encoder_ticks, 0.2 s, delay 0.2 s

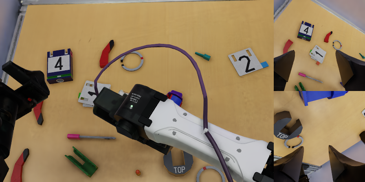R joints 61 122 115 -82 25 -3, 242 -7 135, 35 -20 -92, 83 -40 40, 52. L joints -4 44 52 -27 -16 -28, 288 319 286, 93 22 -31, 33 -87 38, 85. Camera 2 -2 854, 43 12 -90, 6 -99 -10
2739,3440,3352,1115,2328,2019,52,2005,2552,2643,1743,1868,1726,85

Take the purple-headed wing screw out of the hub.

2703,3441,3359,1111,2185,1458,53,2005,2552,2643,1743,1868,1726,85
